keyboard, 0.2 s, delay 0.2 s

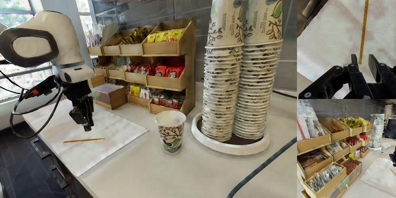R -241 263 441, 1 100 -2, -4 2 100, 26. Camera 335, -4 39 92, 99 11 0

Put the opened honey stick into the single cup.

-
